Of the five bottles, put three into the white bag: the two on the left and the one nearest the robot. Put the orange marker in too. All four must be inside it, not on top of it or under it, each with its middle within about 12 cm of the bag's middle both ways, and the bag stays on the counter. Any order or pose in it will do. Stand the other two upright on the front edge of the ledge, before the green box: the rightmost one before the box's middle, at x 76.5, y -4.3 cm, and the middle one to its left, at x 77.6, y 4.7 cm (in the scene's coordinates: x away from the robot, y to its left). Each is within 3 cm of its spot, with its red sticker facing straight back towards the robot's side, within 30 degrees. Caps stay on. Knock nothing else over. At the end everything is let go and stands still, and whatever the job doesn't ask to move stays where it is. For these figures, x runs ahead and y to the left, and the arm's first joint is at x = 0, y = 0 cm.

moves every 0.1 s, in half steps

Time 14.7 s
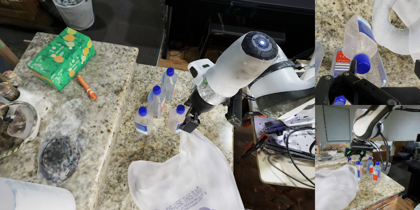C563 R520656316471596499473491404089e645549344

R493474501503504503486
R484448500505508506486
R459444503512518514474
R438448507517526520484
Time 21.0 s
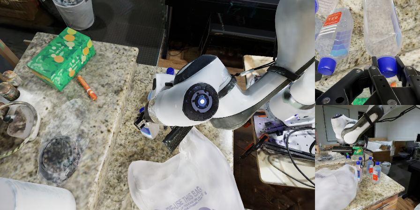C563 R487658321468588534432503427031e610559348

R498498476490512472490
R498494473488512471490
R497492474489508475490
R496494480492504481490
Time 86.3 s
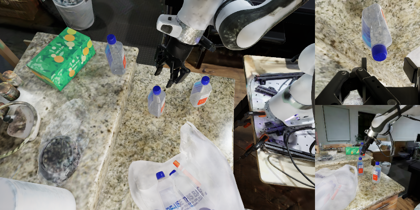C563 R503649347466591474558499419061e636556384

R476564484
R477562485506494500500
R476562487506494500500
R477560488506494500500
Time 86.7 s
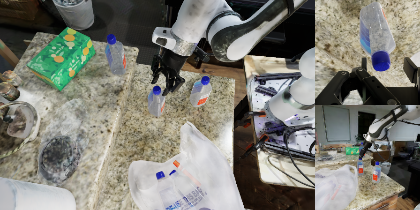C563 R500660344467590473558497419061e629558382

R482540494506494500500
R487522500506494500500
R491510505507494502500
R494506505507494502500
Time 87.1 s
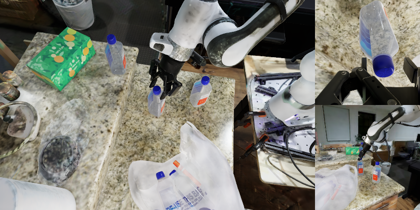C563 R498663343466590473558497419061e625559382

R495508504506494500500
R498508504506494500500
R500506503506496500460
R501504502504498499460
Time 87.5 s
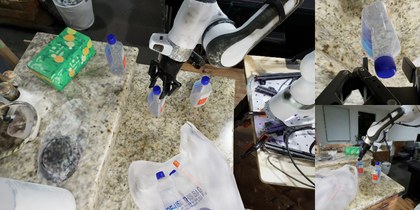C563 R498663343466590474560499420057e625559382

R501502502503500500460
R500502500502500499460
R500500500500500500463
R503504500499500498469
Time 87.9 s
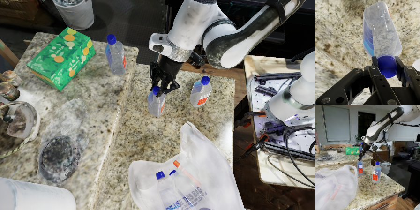C563 R497663343466591475560501420031e625558380

R503504500499500498470
R504504499499500498470
R504502499
R504502499
R504502499
R504502499
R497472500499498498490
R490442503499496498490
R468406509499488498490
R448376515500482500490
